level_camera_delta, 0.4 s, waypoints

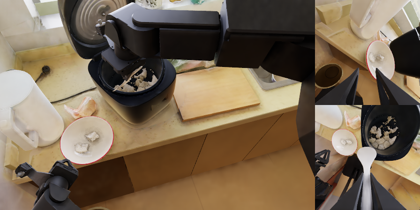R -78 449 399, -10 99 8, 72 2 69, 16. L -285 670 226, -21 62 75, 60 -53 60, 40. Camera 773, 0 83 56, 100 0 0

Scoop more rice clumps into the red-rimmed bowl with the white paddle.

R506524537513531507484 L500500500500500500501
